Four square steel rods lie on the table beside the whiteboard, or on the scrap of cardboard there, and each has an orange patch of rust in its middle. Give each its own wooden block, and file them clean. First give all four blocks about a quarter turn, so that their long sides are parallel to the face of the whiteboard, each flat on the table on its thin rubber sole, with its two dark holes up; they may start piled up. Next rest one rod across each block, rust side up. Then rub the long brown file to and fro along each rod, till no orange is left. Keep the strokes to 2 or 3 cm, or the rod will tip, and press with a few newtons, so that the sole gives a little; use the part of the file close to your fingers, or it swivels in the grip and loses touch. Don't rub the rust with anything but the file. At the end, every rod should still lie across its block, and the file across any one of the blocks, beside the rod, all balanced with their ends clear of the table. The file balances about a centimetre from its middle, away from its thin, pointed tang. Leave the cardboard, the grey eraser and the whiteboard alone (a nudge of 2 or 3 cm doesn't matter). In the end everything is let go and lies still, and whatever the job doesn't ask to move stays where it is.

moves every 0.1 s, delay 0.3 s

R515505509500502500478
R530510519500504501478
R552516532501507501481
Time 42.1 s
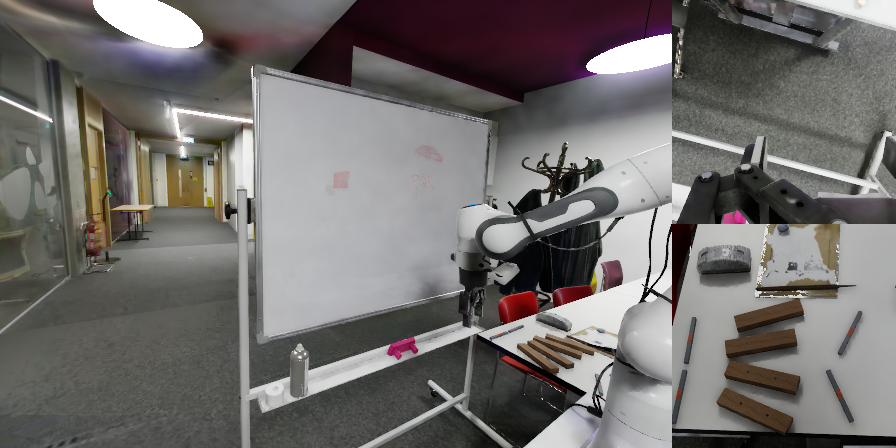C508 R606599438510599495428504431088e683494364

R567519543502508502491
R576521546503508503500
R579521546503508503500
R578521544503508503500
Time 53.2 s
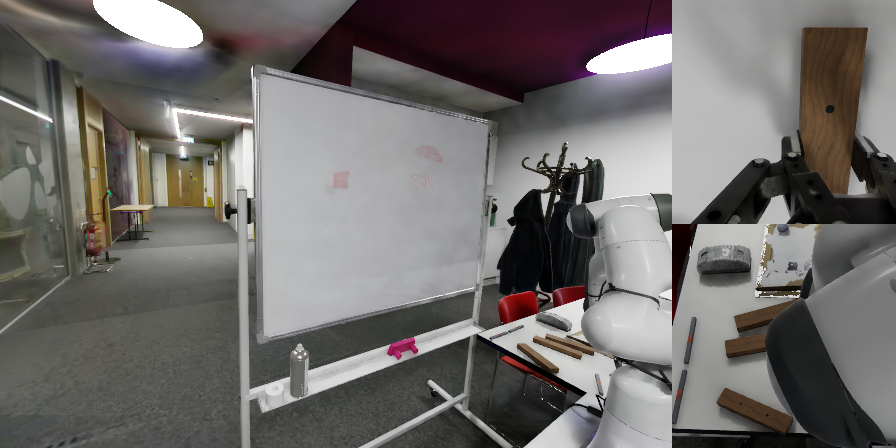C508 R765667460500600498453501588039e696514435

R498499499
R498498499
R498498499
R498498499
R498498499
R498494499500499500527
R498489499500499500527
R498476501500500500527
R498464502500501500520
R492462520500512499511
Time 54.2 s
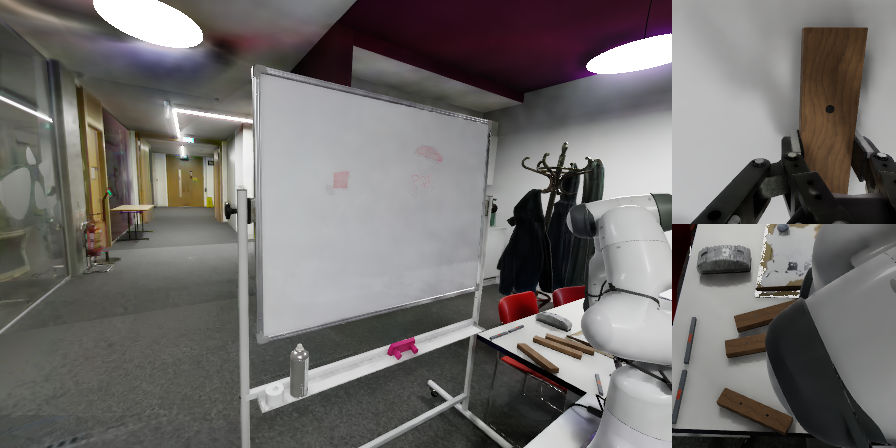C508 R765667460499600498453501588043e696514435

R486465538500523499500
R480477553499531499500
R480488562498535499500
R485496564497537499500
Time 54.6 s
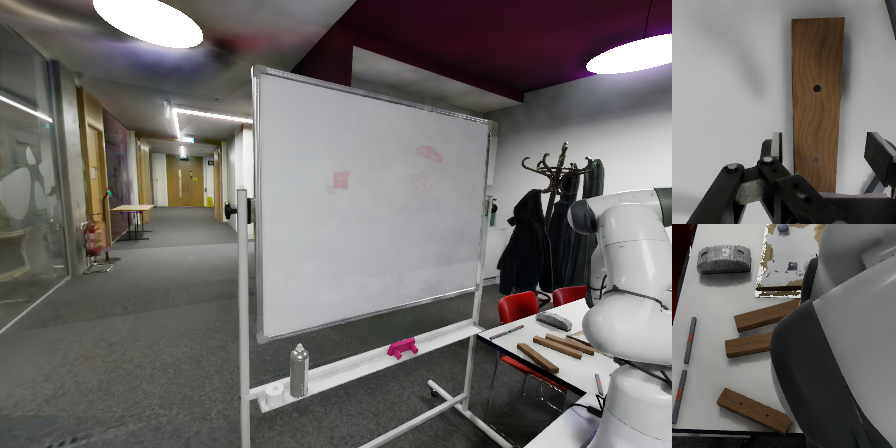C508 R765659463499600499460500591066e692511432

R490501564497538498500
R495504564496539498500
R496506565496540497500
R496507566496540497500
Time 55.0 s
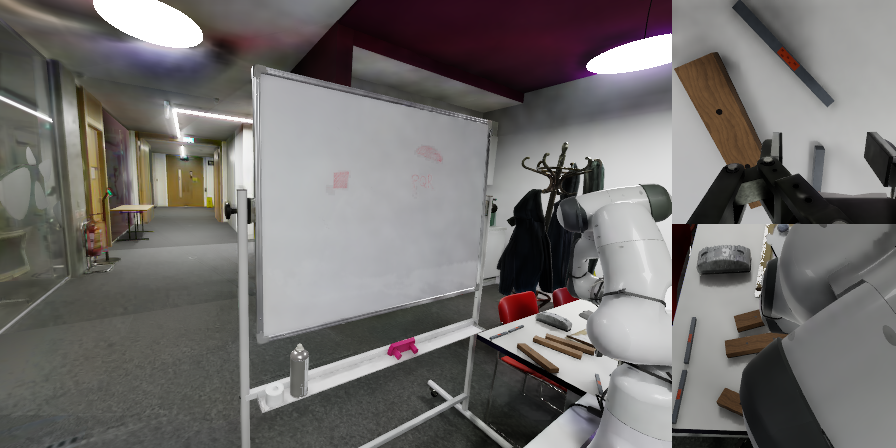C508 R757652482496600501494498600066e685510434

R496507568497540497500
R495507568497539497500
R495507569497539497500
R496507561497534497500
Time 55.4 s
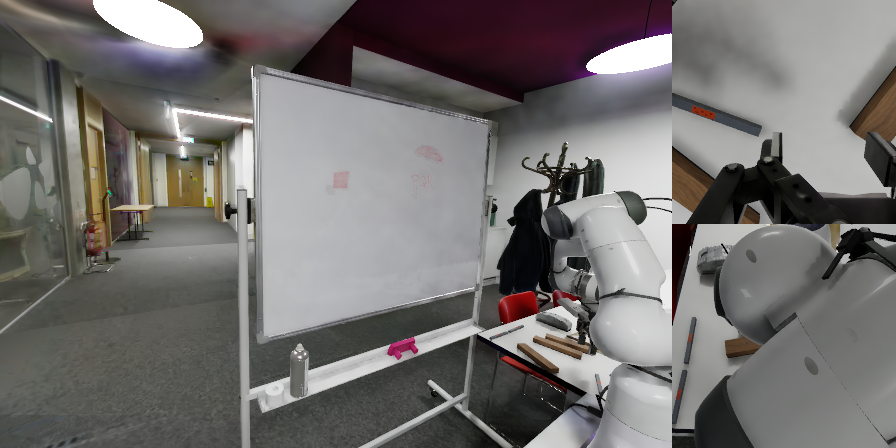C508 R752651500496600501535500594066e680516442

R498508553497529497500
R501508535498519497500
R504508520498511497500
R505507510498505498500
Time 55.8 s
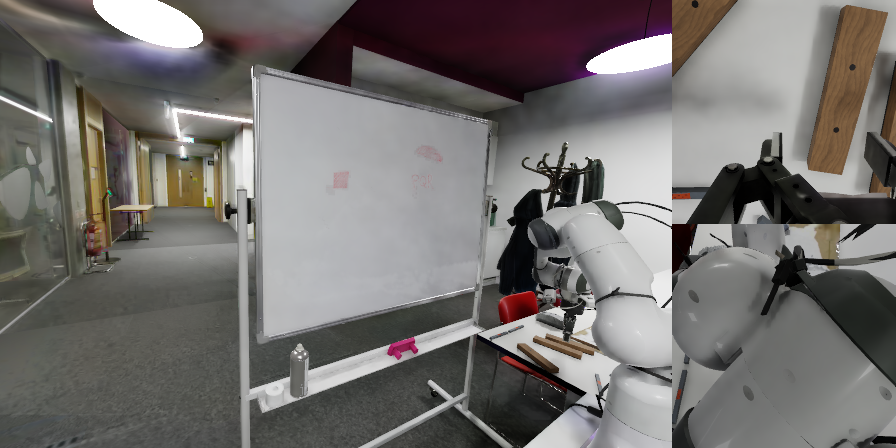C508 R748651519496600501568502574066e676524449

R505506505498502498500
R503505505
R502505505
R501505504
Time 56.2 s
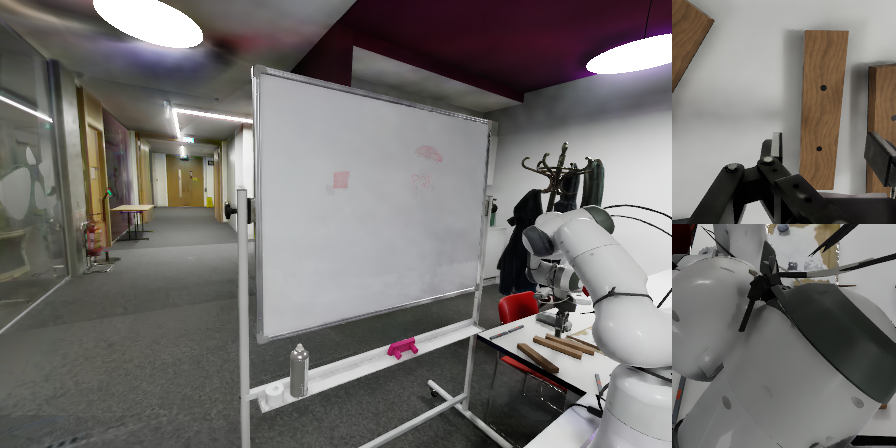C508 R748652524497600501576502565066e675529452

R501504503
R500503501
hold
hold
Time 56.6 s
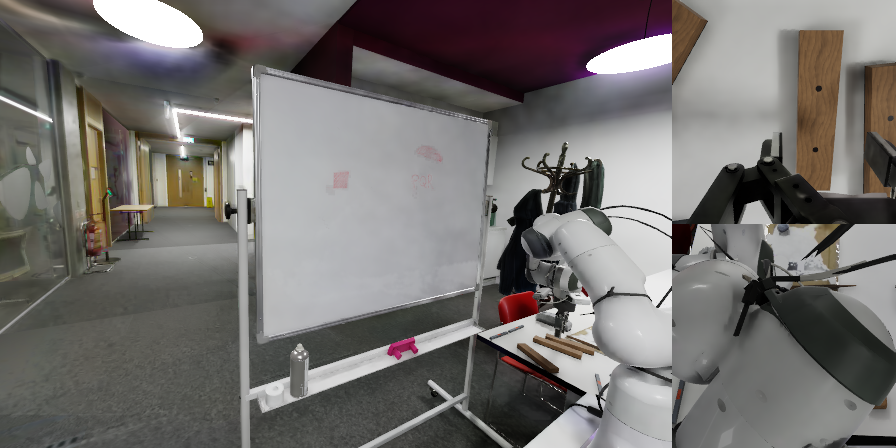C508 R749653525498600500577502564066e674530453

R500498499
R500498499
hold
hold
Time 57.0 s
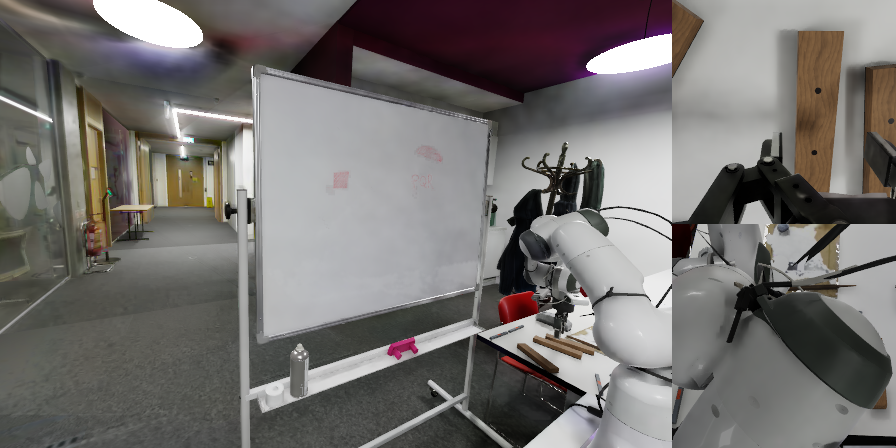C508 R749654526499600499576501564066e674532454

R498499500
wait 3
R499510500
R499522500
R499533500
R502542499
R507539501
R509532503
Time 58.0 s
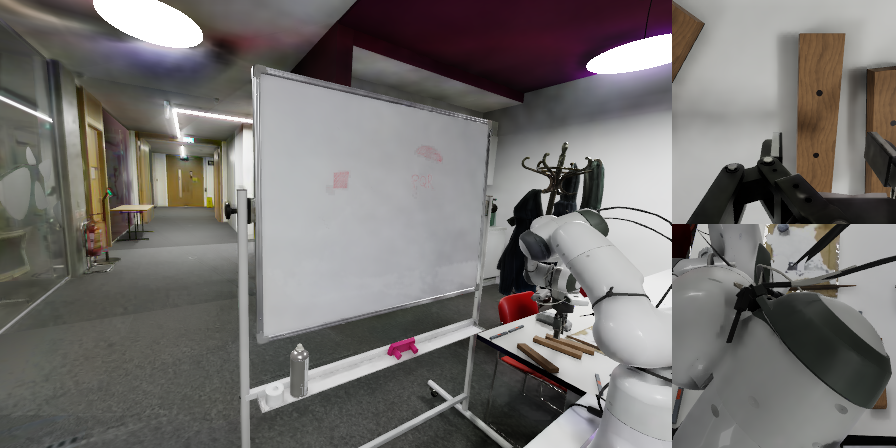C508 R748655526498600499577502564066e674532454

R510521505502499498500
R510512506502498498500
R509507506503498498500
R508505505502498499500
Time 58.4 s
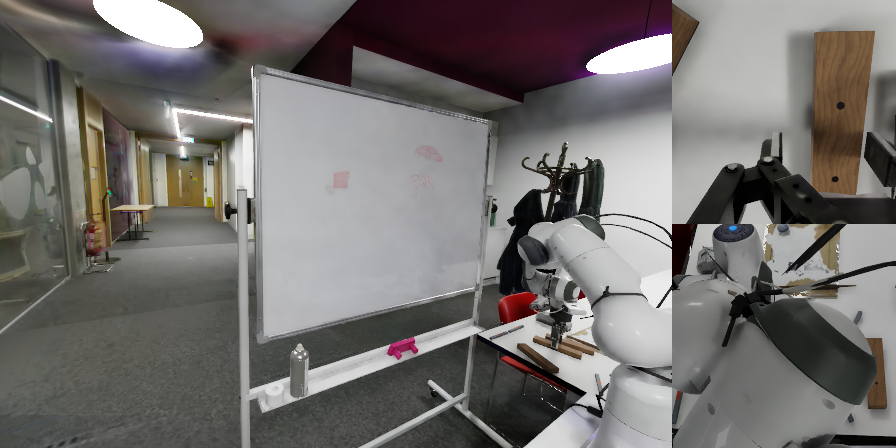C508 R747664524497600498578504563066e674536457

R508505505502498499500
R508505504502498499500
R507505503502498499500
R505505502
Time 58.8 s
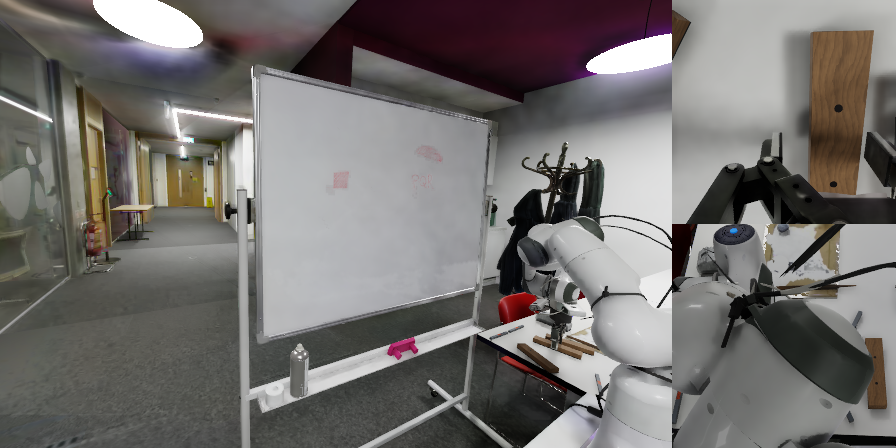C508 R747665525497600498578503562066e675538457

R502503501
hold
hold
hold
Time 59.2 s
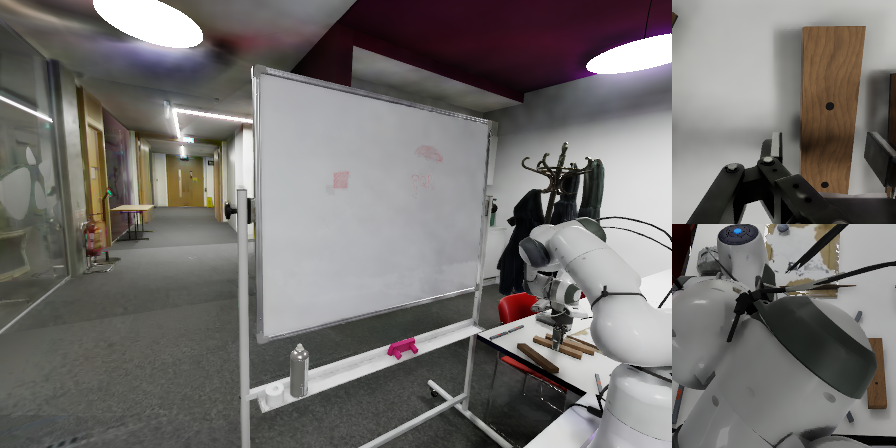C508 R749666525498600500577502564066e676538457

hold
hold
hold
R500499499500500500460
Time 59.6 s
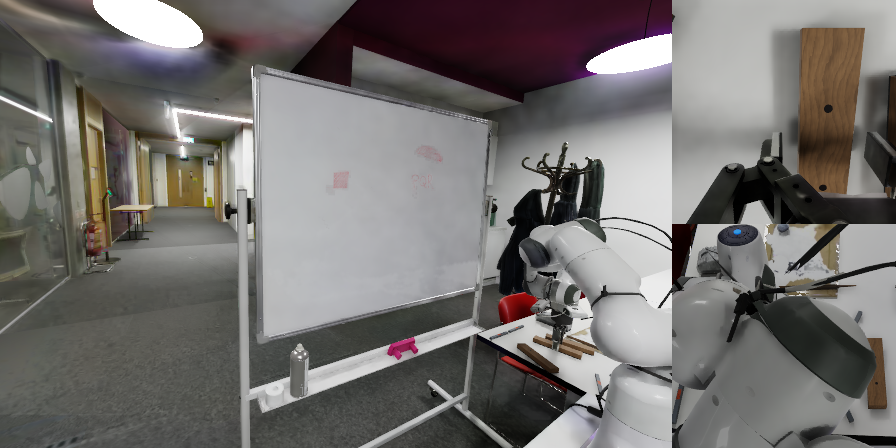C508 R749667526498600500577501564066e677539458

R500499499500500500460
R500499499500500500460
R500499499500500500460
R500499499500500500460
R500499499499500500461
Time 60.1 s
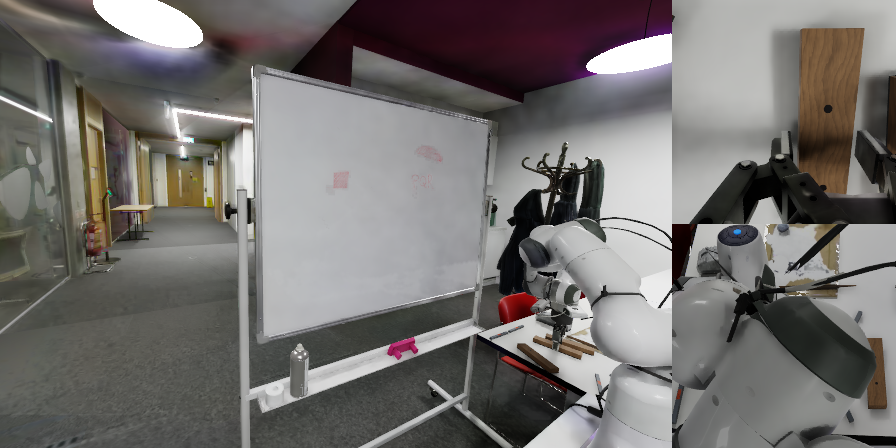C508 R749667526498600500577501564049e677539458

R500499499499500500461
R500499499499500500461
hold
hold
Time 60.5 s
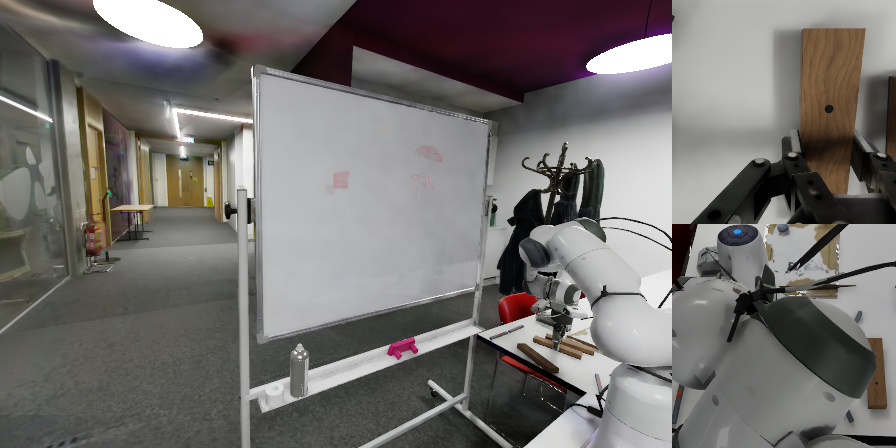C508 R749667526498600500577501564039e676539458

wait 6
R499488499500499499490
R500476498500498499490
R500470491500486500490
R498467483500474501490
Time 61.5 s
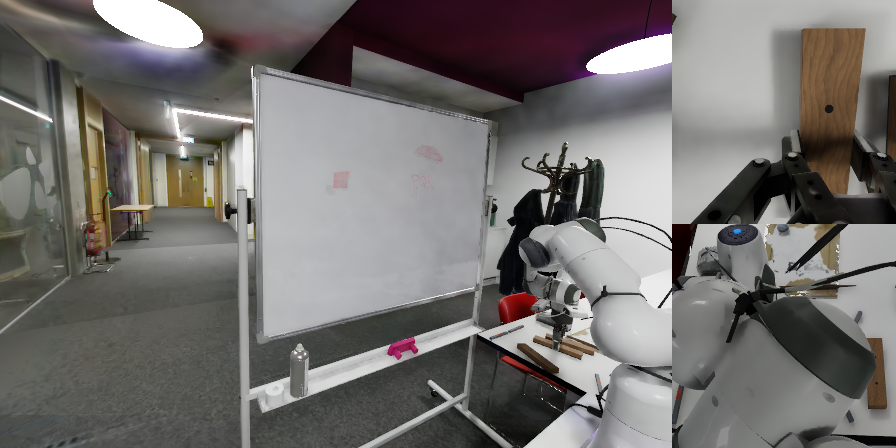C508 R749666526498600500577502564039e676538457

R496473474501464502490
R494479467501459503490
R494486465501457503490
R495491467502455503490
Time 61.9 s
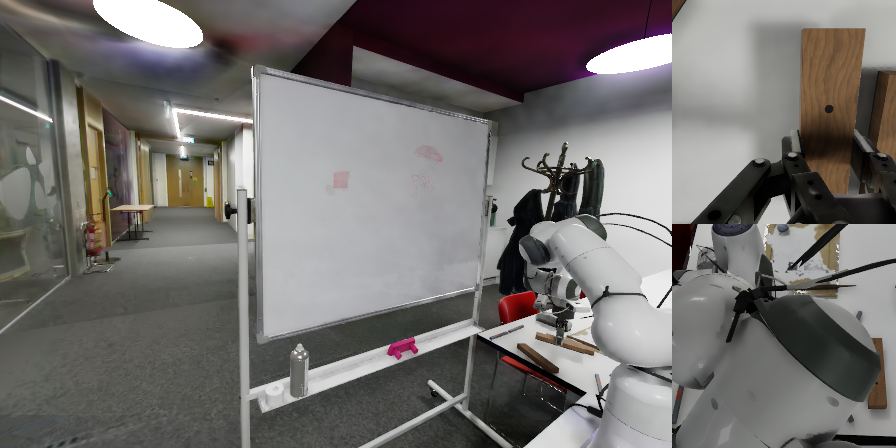C508 R751660525501600498566501576039e676535456

R495494469503454503490
R494496470503454502490
R494498471504454502490
R494499472504454502490
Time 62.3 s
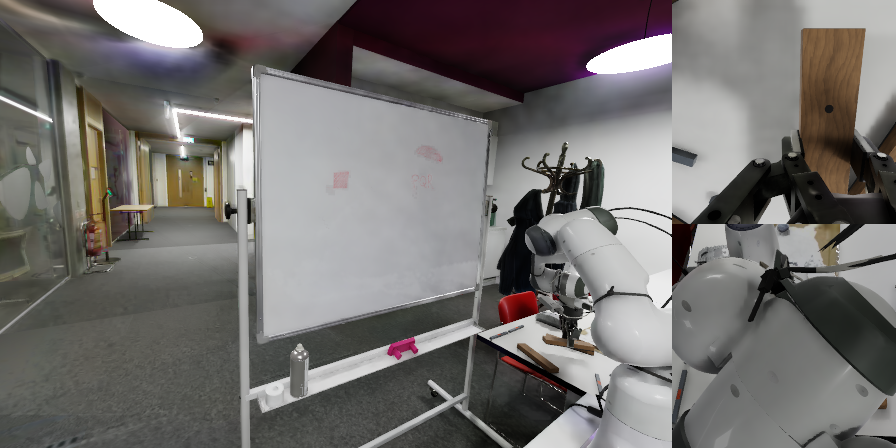C508 R752657516500600496527504596039e677528452

R494505474504457502490
R495510476504459502490
R495514483504471501490
R495516490504482500490
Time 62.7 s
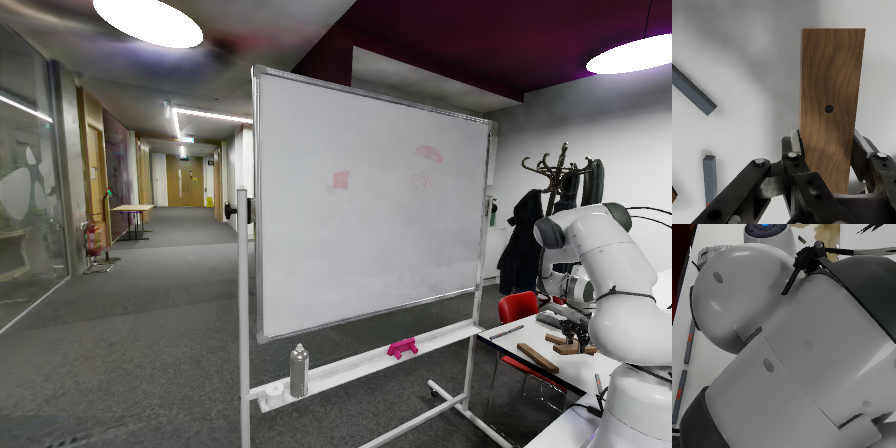C508 R753658507500600495482505598039e681523448

R495514497503491500490
R495513501503495499490
R498509502503497499490
R500506502503498499490
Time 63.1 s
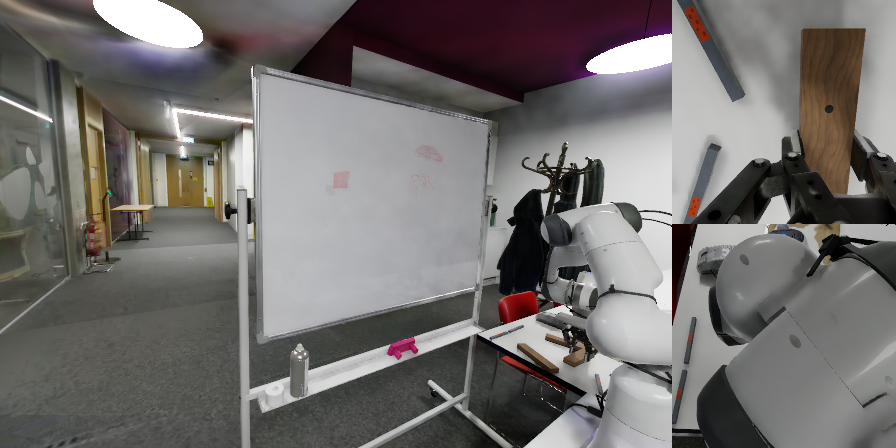C508 R752663502499600496456503590039e685522446

R501503501503499499490
R501502502503499499490
R501501502503499499490
R501501503503499499490
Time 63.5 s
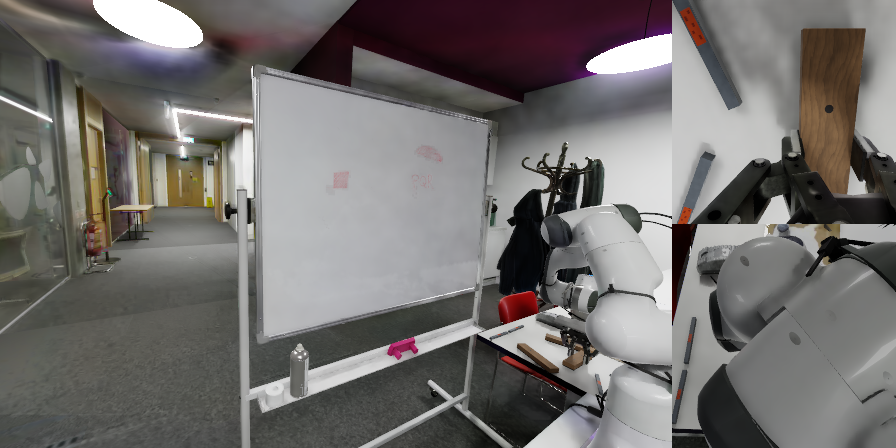C508 R751666502499600496453503588039e686523447

hold
hold
hold
R498498500
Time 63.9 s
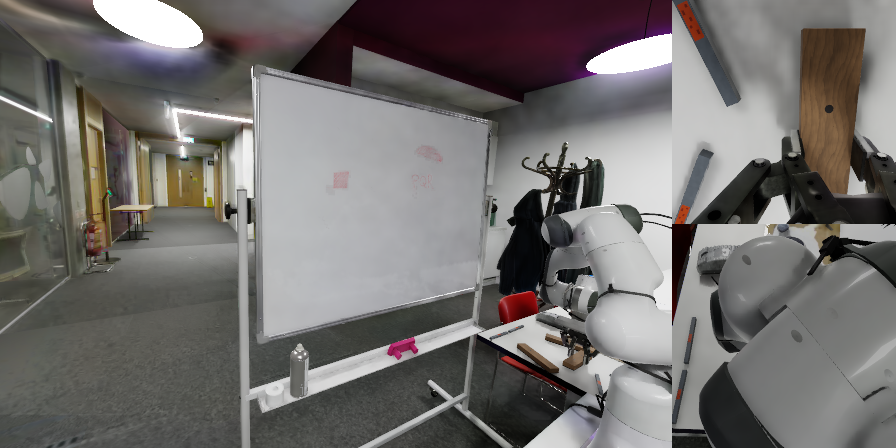C508 R752666502500600497453503588039e686523447

R497498500
R497498500
R498498500
R498498500
